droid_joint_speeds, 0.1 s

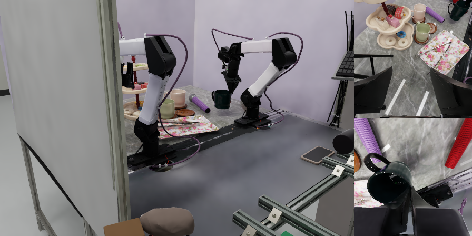R joints 2 53 44 -64 11 31, 159 -314 126, 32 -18 -93, -50 -87 0, 5. L joints 26 73 66 -77 70 83, 249 270 250, 44 -83 -35, -88 -47 0, 85. Camera -881 879 583, 73 -58 -36, -62 -78 0

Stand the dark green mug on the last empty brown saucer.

[0.00, 0.00, -0.01, 0.02, 0.00, 0.00, 1.00, 0.00, 0.00, 0.00, 0.00, 0.00, 0.00, 0.01]
